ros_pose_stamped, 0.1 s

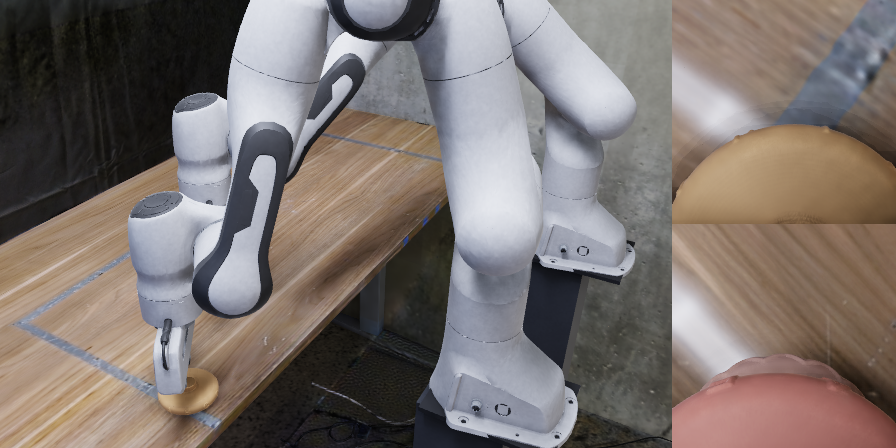R 495 277 113, -1 2 -100, 72 -69 -1, 21. L 383 492 59, -1 1 -100, 58 -81 -1, 37. Camera -216 1042 757, 44 -75 -50, -86 -51 0
right_pose: {position: {x: 0.4945, y: 0.2770, z: 0.1125}, orientation: {x: -0.919, y: -0.394, z: 0.000, w: 0.008}}
right_gripper: {position: 0.0208}
left_pose: {position: {x: 0.3826, y: 0.4921, z: 0.0589}, orientation: {x: -0.952, y: -0.306, z: 0.003, w: 0.004}}
left_gripper: {position: 0.0366}

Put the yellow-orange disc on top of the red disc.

right_pose: {position: {x: 0.5008, y: 0.2819, z: 0.1080}, orientation: {x: -0.918, y: -0.398, z: 0.003, w: -0.001}}
right_gripper: {position: 0.0163}
left_pose: {position: {x: 0.3828, y: 0.4874, z: 0.0475}, orientation: {x: -0.953, y: -0.302, z: 0.001, w: -0.001}}
left_gripper: {position: 0.0402}
